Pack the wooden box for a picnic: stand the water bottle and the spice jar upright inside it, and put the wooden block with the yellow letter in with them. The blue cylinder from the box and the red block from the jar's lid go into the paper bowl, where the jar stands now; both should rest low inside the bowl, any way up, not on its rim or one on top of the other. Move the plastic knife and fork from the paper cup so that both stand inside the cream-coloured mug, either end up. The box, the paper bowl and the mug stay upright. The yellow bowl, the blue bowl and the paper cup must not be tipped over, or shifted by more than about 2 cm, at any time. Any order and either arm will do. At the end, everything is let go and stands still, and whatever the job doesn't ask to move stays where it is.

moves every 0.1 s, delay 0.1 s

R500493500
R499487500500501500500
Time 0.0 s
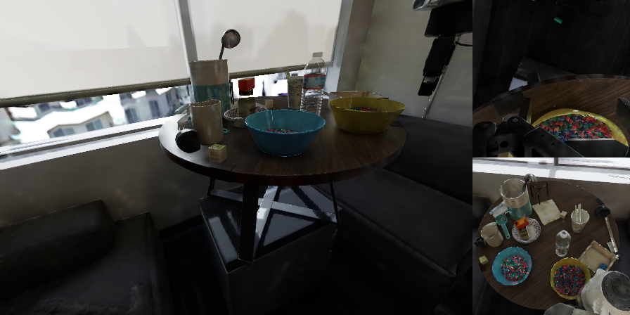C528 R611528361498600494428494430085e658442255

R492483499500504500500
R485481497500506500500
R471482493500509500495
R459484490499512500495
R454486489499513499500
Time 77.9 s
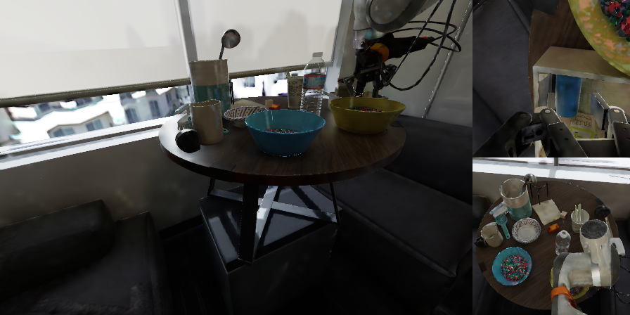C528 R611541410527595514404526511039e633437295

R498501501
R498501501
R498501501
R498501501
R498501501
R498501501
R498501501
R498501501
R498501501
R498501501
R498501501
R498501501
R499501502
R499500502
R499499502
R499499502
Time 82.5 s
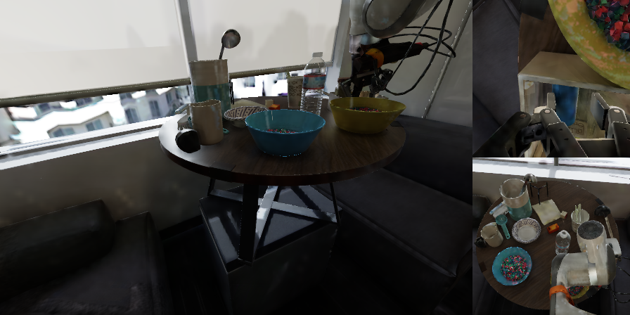C528 R609544410527595513404526511039e632437297

R498491500
R502491499
R506492499
R507493498
R510494497
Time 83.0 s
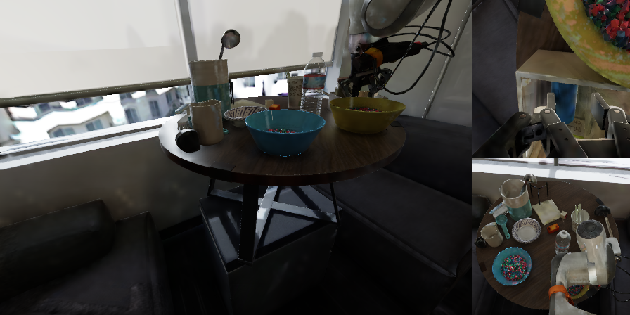C528 R609543410527595514404525511039e632437297

R512495497
R511495497
R510495496
R508495496
R508495496
R508495496
R508495496
R507495496
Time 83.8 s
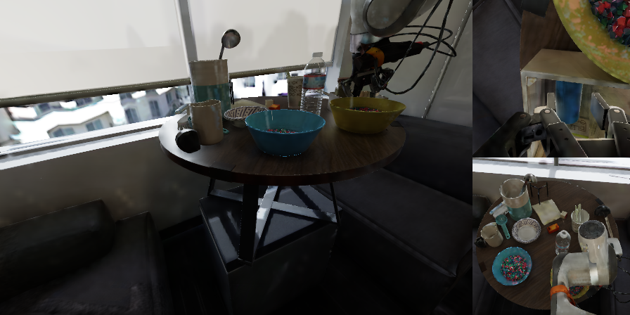C528 R610543410527595513404525512039e632437297

R506496496
R504497497
R503498498
hold
hold
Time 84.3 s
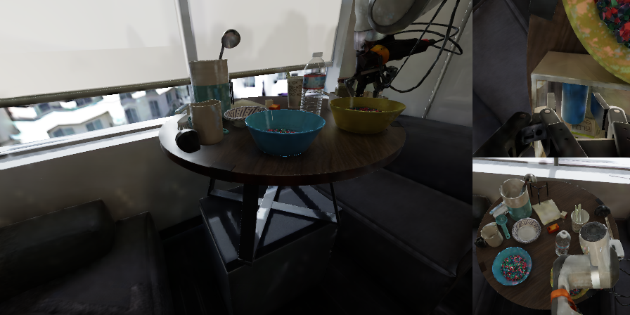C528 R611542409527595514404525512039e633436295

hold
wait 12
R498504501
R497507502
R496509502
R496508502
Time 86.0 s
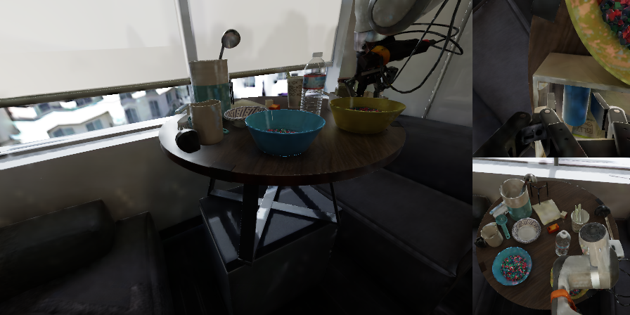C528 R612543409527595514404526511039e633436295

R496508503
R495509503
R495509503
R495507504
R495505504
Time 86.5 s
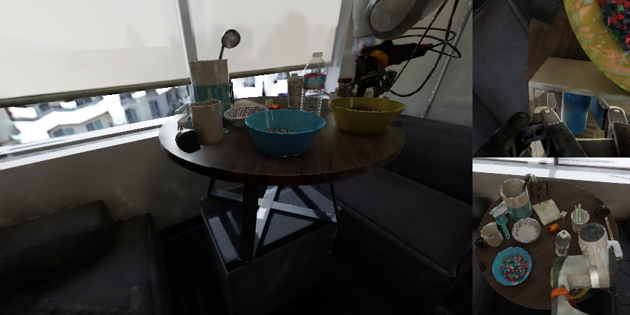C528 R612545408528595512404527511039e632437296

R495503504
R495502504503500501500
R495502504503500501461
R496502502502500501461
R497503500501501501464
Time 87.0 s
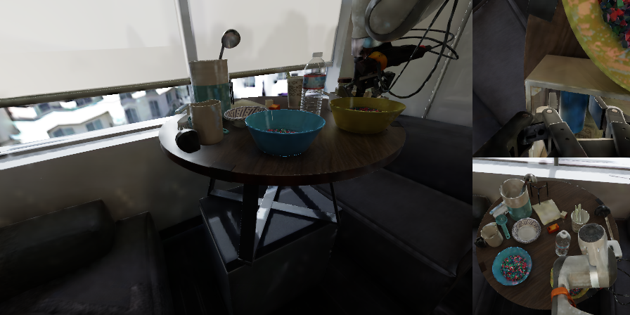C528 R611546409528595513404527510032e632437297

R498502499501501501472
R498502499501501501472
R498502498500500500472
R499502498
R499502498
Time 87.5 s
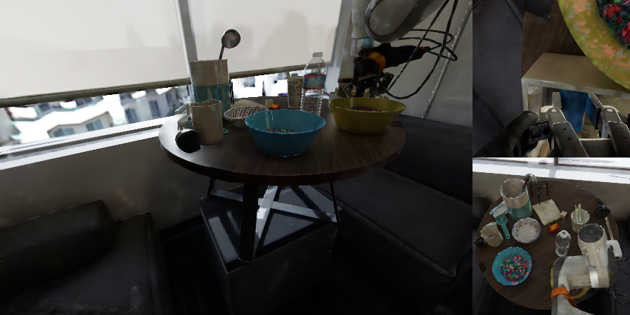C528 R611546410528595514404526511028e632437297

R499502498
R499502498
R499502498
R499502498
R499502498
R499502498
R499502498
R499502498
R499502498
R499502498
R495490496
R492478494
R490464492
R490451492
R495434493
R498423495499502501490
R500414495499501502490
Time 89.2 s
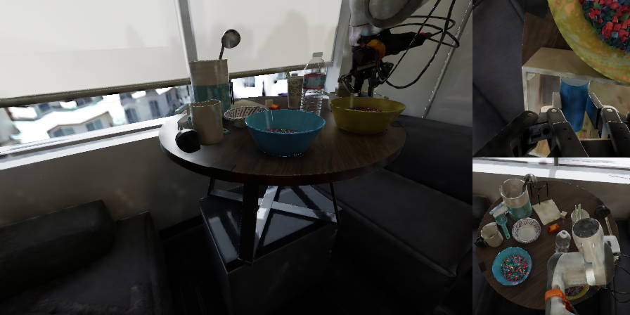C528 R608536409529594516404527511028e633436293

R500410495498500503490
R498409494497499503490
R497410494496499503490
R490419494496499503490
R484428494496498503490
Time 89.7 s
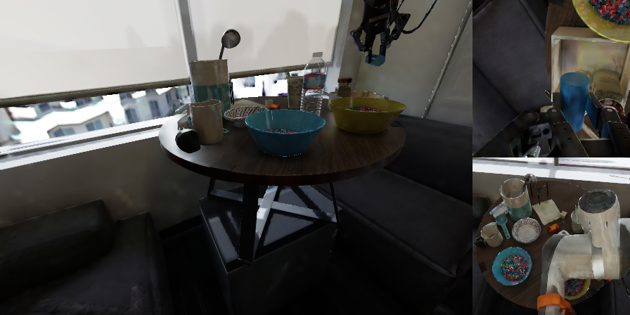C528 R608506409528594518404526514028e636435286

R475441494495498502490
R470451494495498502490
R461464495495498502490
R454473496495498502490
R464482497495499502490
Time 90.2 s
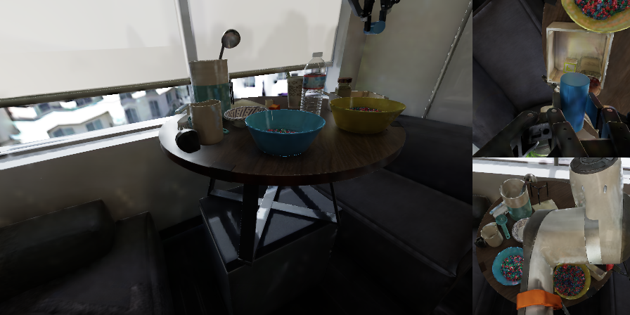C528 R599488407527594518404525513028e634435287

R462489497495500502490
R460493496496501502490
R456494495496501502490
R451496493496501502490
R449498493496501502490
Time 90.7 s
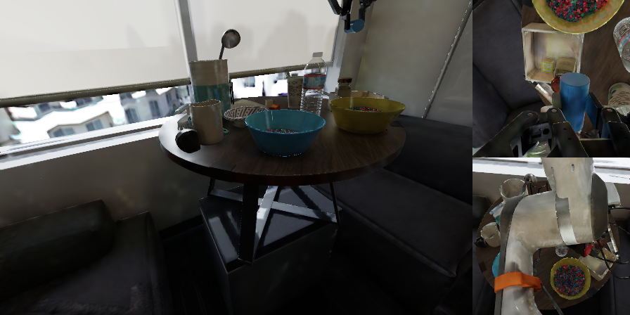C528 R585487407527595518404525512028e629436293

R449499493496501502490
R461498494496501502490
R462498494496501502490
R460498494496501502490
R455498494496501502490
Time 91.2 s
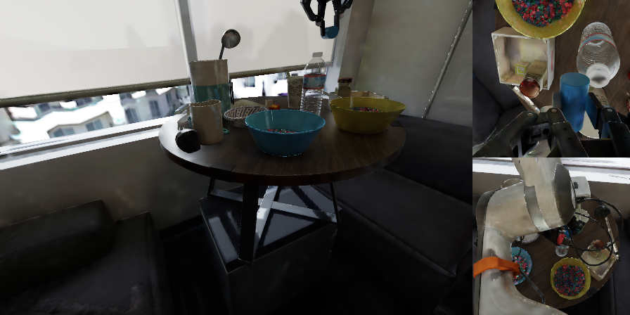C528 R569490405526595519404525512028e623438298

R463497494495501502490
R461497494495501502490
R460498495495501502490
R454499494496501502490
R462498494496501501490
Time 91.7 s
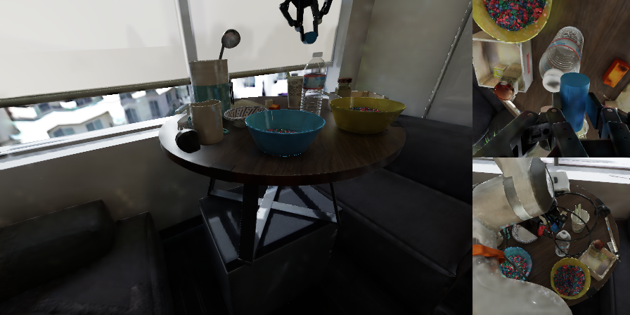C528 R554493404525595519403524511028e617441303

R461499494496501501490
R460499495496501501490
R456499495496501501490
R465497496496501501490
R464502497497501500490
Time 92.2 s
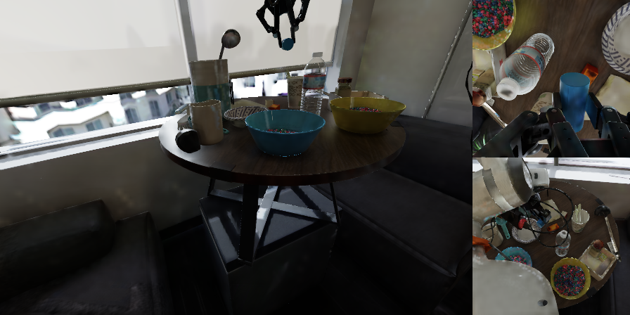C528 R539496402524595518403522511028e609446309

R464506498497501500490
R464508497
R465514497
R467520498
R475517499
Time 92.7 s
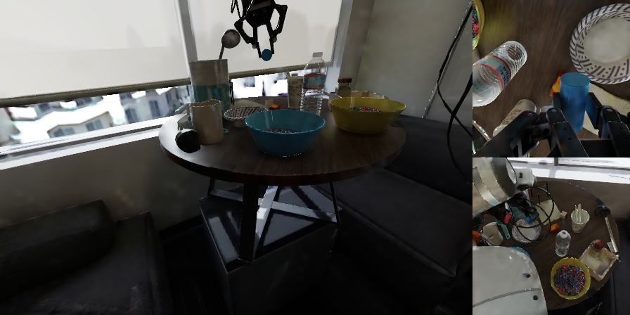C528 R524502401523596517403521511028e600452314

R480522501
R482526502
R485524503
R489529503
R494531502
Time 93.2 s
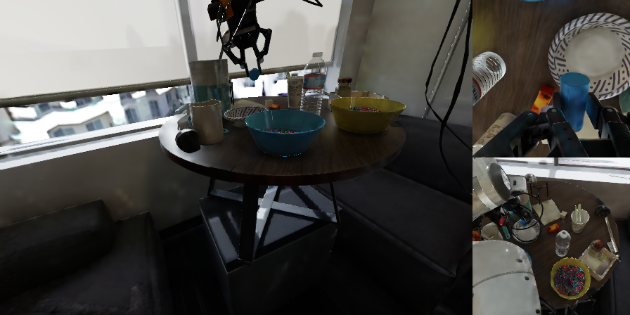C528 R516515400524596515403523512028e595457317

R498531502500500501490
R501527501
R504515501
R506510502
R507507503
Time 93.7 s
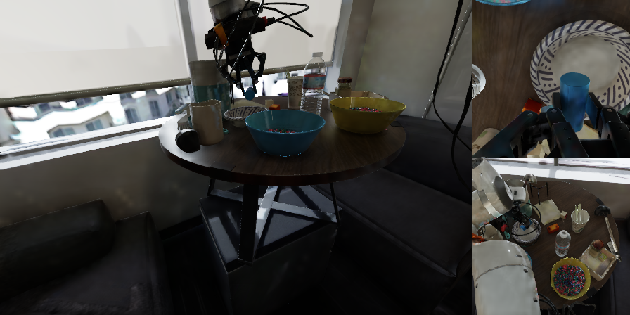C528 R513527400524596515403522512028e594458318

R507507503
R507506503
R507504503
R507503503
R507502503
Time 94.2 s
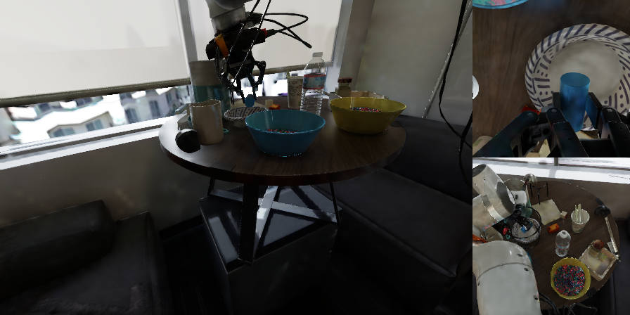C528 R513532400523596515403522512028e594458318

R507502504
R507500504
R507498504
R507495504
R507494504
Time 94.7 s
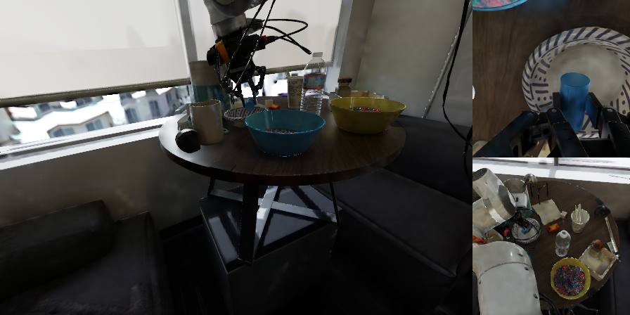C528 R514535400523596515403522512028e594458318

R507493504
R507492504
R506492504
R505493502
R503495500
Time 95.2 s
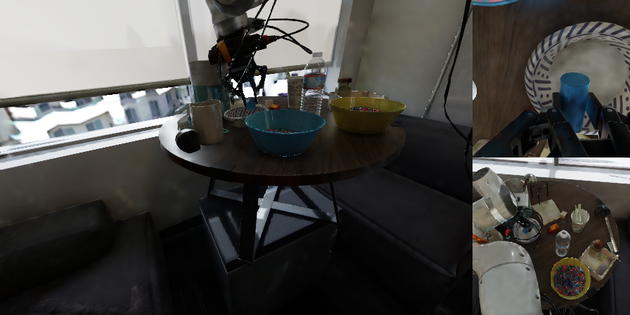C528 R515534401523596515403521513028e594458318

R502497498
R501500498
R501501498
R501501498
R500501498
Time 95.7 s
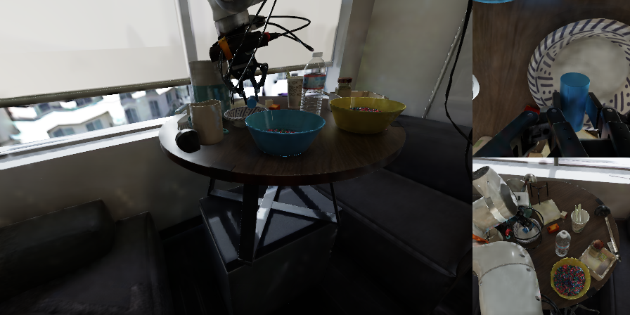C528 R515533401523596515403521512028e595458318

hold
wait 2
R501505496
R501510493
R501517493
R499521495
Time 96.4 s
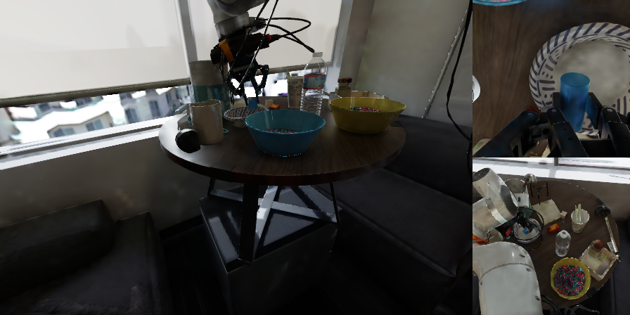C528 R516535400524596515403523511028e595457318

R497521498
R497515500
R497513501501501502490
R496511502502502503490
R496512503502502503490
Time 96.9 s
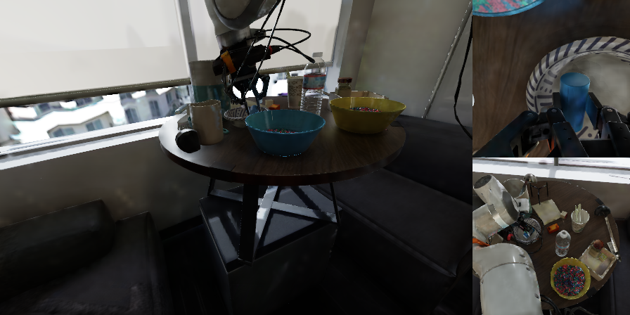C528 R516541398525596514403523510028e595457318

R497512503502502502490
R497512502501502502490
R496511502501503502490
R496509503502503502490
R495507503502503502490
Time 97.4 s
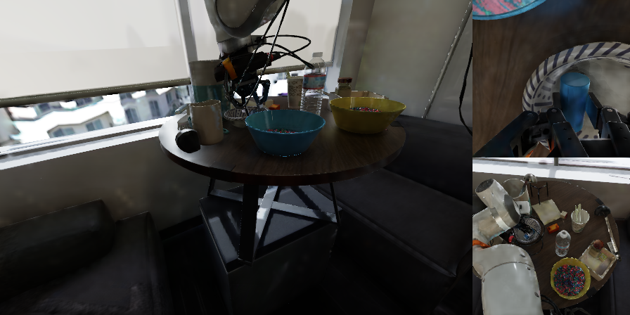C528 R517544398524596514403523509028e595457318

R495505504502503502490
R495504504502502502490
R495503504502502502490
R495503504502502502514
R496503503501502502507
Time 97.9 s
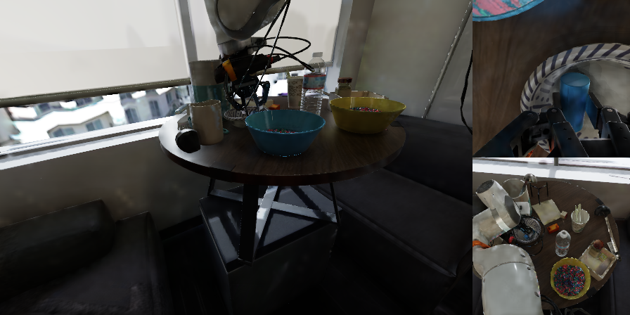C528 R516545398524596514403522510028e595457318

R497502503501502501507
R498502502
R498502501
R498502501
R499502501
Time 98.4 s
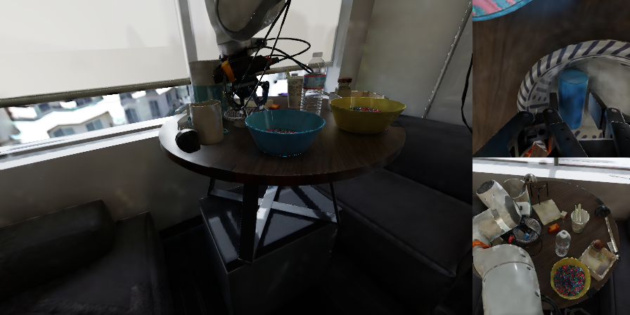C528 R516546399523596515403521512035e595457318

hold
hold
hold
hold
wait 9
R499488499
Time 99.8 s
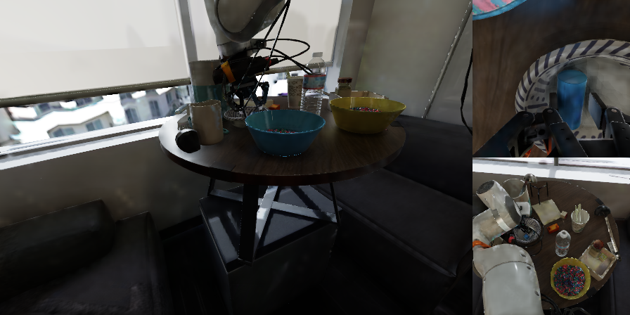C528 R516546399523596515403521512035e595458318

R497476498
R498472498499496500500
R501473497497492500500
R508477501495485500507
R514480504493480500507
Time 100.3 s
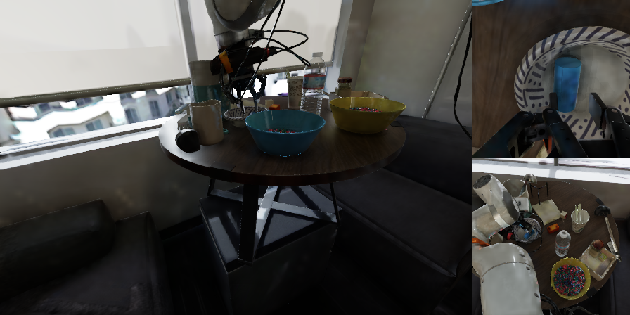C528 R513540401521596517402519509036e595457318

R520482509492476501510
R522484511491474502505
R522486511490473503509
R520489510490472504500
R519491509490472505509
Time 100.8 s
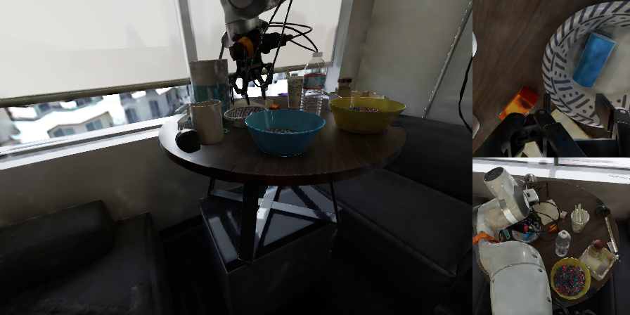C528 R520534409517597516404521480050e599456319

R518492509490471505505
R518493508490471505509
R517493509491471505505
R516492509491472505508
R515492510491472506505
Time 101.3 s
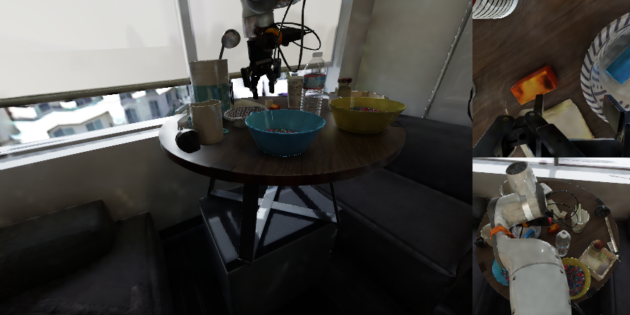C528 R527533417511599511416515447062e604455323

R514492511491472506510
R513493511491474506505
R508494507493479505500
R505498505493482504504
R502500502493484503500
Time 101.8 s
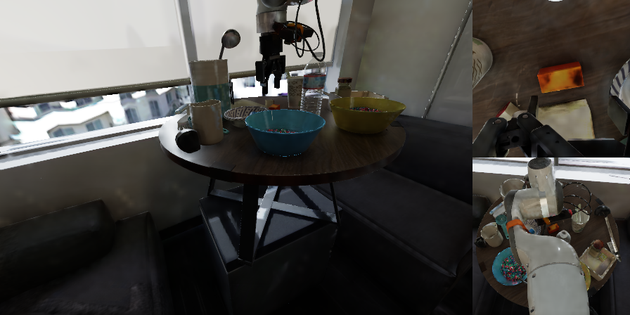C528 R534531423505600507435509424072e608456326

R501501500493485503500
R501501500493487503500
R500499498494491504500
R499501497494492504500
R498503495494492503500
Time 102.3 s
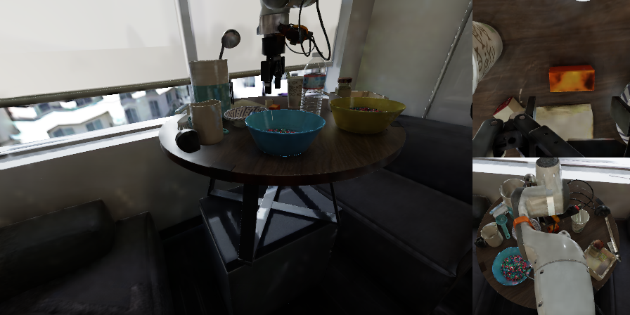C528 R536532426503600505447506416076e608458328

R498505494494492503500
R497504494494493503500
R497502493495495503500
R497499493495497503500
R497497493496497503500
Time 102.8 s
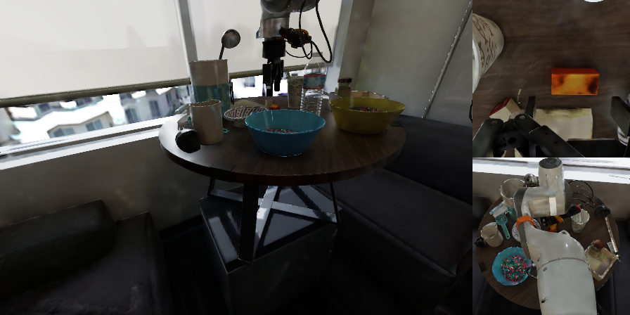C528 R536535427503600503452504412076e608459330

R497496493496498503500
R497496493496498503500
R498497494497498503500
R500498496498499502500
R500499497
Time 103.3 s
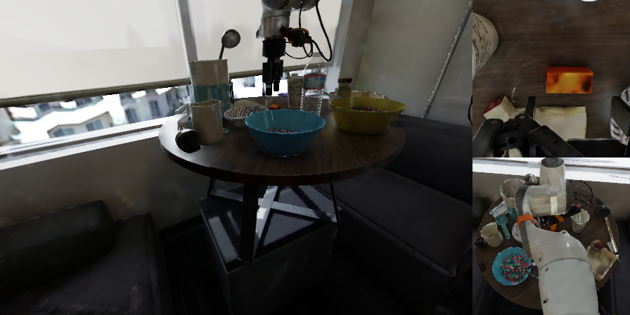C528 R535534426501600500453501412076e608459330

R501499498
hold
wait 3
R502503499498501496500
R504507498497501492500
R503516500497501493500
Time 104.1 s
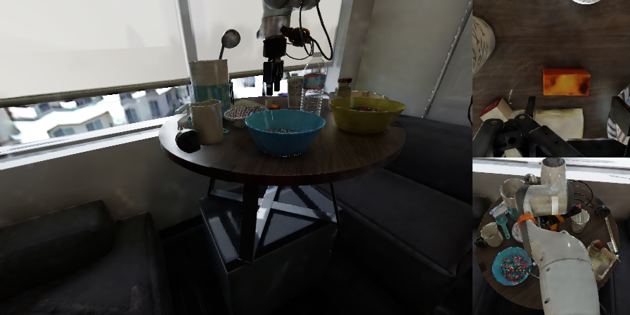C528 R536534424501600498454498411076e609459330

R500524504500501495500
R500528507502501496500
R500522508503501496500
R501519509504501497500
R500517509505501497500
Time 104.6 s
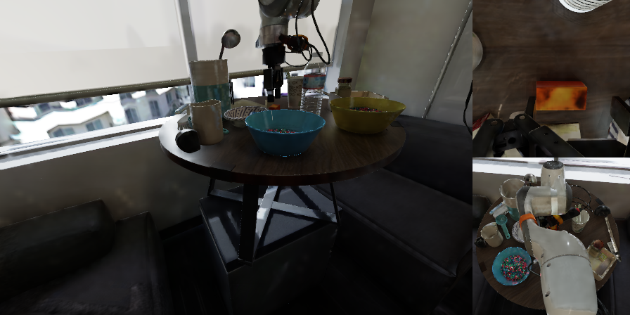C528 R537540422504600492454495411076e607462332

R501516509505501497500
R501517508505501497500
R502517508505502497500
R502517509505502498500
R502516509505502498500
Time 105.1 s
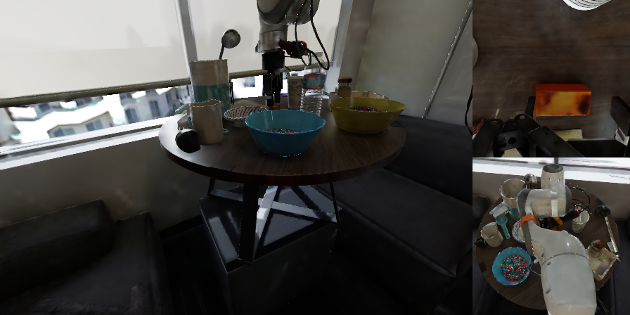C528 R537543422505600492454495411076e607462333

R501514508505501498500
R501511507505501498500
R501509507505501498500
R501507508505501497500
R501506508505501497500
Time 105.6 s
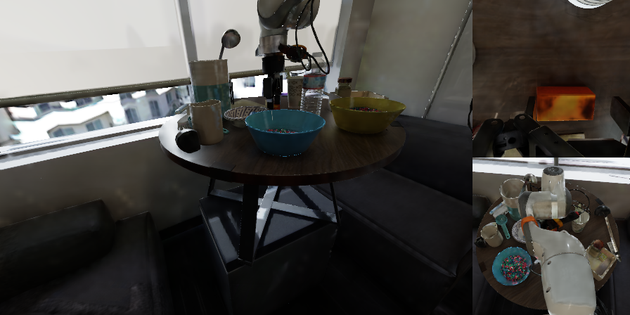C528 R537546422504600492454495411076e607463333

R501506508505501497460
R501506506504502498460
R500505504503502499460
R501503502502501499460
R501502501501501499460
